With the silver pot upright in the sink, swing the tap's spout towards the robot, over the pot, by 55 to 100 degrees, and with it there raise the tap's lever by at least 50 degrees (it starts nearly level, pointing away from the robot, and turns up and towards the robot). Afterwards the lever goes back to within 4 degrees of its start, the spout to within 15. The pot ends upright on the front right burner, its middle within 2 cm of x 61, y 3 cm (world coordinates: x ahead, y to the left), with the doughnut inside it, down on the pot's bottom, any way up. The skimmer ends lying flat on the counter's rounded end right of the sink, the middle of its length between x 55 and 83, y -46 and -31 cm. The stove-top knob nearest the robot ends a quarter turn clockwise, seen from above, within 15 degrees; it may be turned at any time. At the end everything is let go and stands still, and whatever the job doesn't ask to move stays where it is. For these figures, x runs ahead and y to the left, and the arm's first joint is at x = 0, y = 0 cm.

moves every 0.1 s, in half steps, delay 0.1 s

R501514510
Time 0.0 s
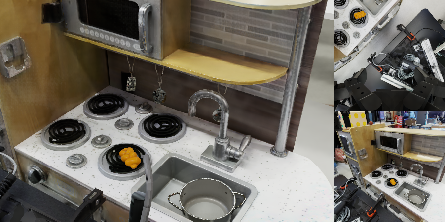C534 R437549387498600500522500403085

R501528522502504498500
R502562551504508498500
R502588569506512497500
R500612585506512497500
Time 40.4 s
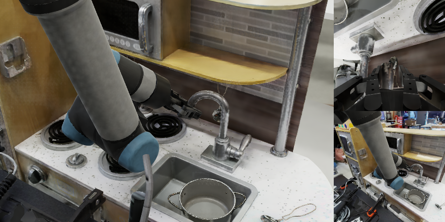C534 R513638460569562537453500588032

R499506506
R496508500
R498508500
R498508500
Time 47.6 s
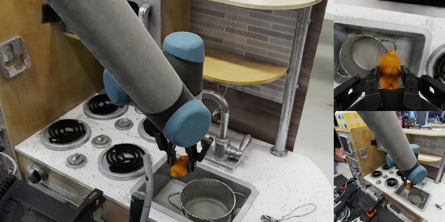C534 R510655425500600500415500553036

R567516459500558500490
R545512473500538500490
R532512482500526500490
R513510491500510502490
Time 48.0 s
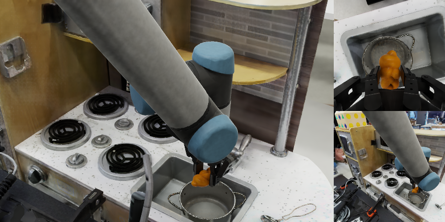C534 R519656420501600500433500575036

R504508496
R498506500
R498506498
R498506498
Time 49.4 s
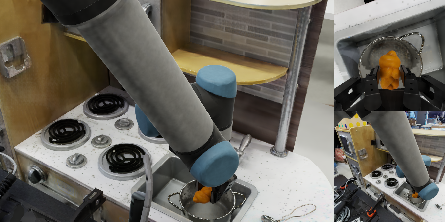C534 R519672419500600500435500576036

R502552500
R502538500
R500516500500500500514
R502508502500500500513
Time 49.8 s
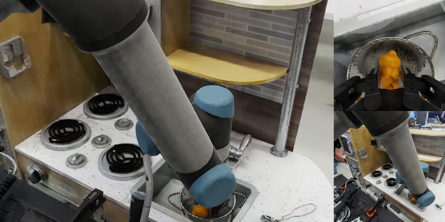C534 R519680419499600500435500576036

R502500502500500498513
R502500500500500498509
hold
hold
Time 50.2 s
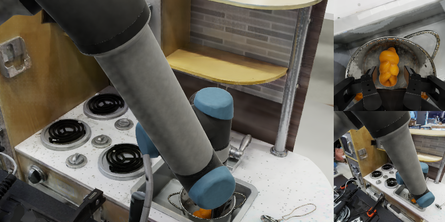C534 R520680419500600500435500576049

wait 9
R500484502
R500470502
R500434502
R498408502
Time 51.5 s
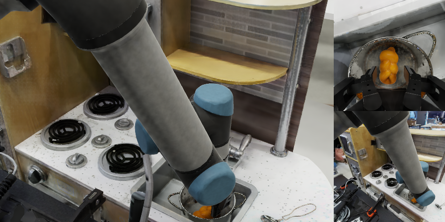C534 R520676419500600500435500576049

R479410528499500490479
R458434554498500482479
R448466565499500478480
R453478557500498480495
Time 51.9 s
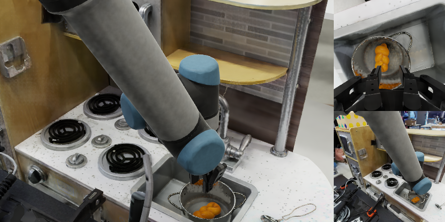C534 R515664425507600499435505576031

R469490539502498486500
R479490528501500490500
R492494513
R495496507
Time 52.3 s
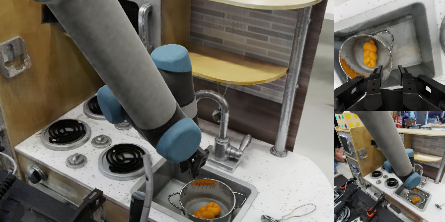C534 R509662432516599500436511576028

R500496502
R502498502
R502498502
hold
hold
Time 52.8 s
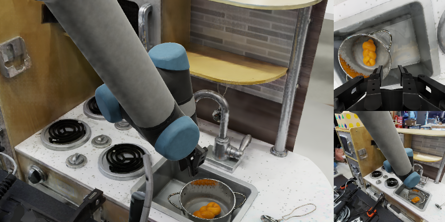C534 R509661432516599500436511576028

hold
R500518498
R503538494
R507562493
R509572493
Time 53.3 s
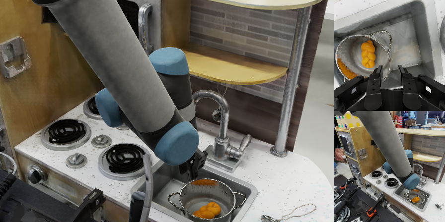C534 R510666431516599500436511576028

R507562495
R502546496
R502522496
R502512498
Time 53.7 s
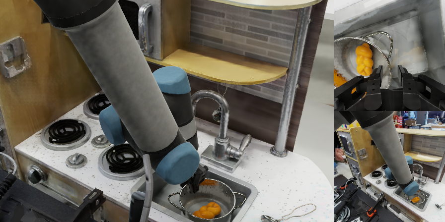C534 R510674431516599500436511576028

R502504498498498500472
R500504498498498500472
R500504498500500500473
R498506498500500500488
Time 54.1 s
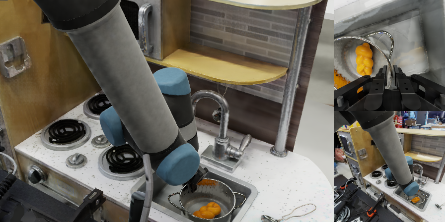C534 R511675431517599499435511575009

R498506498500500500494
R498506498498500500494
R498504498500500502494
R498504498
